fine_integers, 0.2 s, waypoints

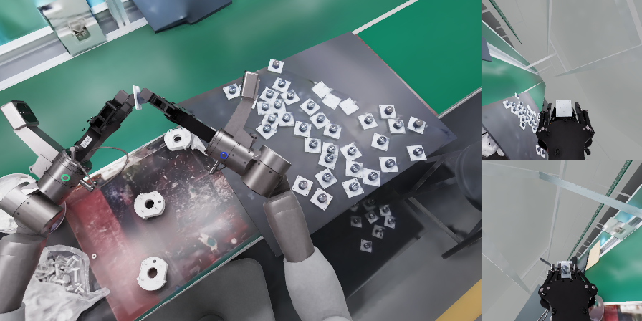R 475 -41 308, 62 71 31, 50 -5 -87, 19. L 476 -1 307, 51 -79 34, -50 5 87, 59. Camera 126 -125 785, 37 -10 -93, -23 -97 1
47533,-4128,30845,-12989,1954,-9791,1911,47641,-73,30703,12687,1126,8482,5875

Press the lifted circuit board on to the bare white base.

47465,-4052,30860,-13059,1880,-9780,0,47563,-1287,30703,12731,1062,8443,1882
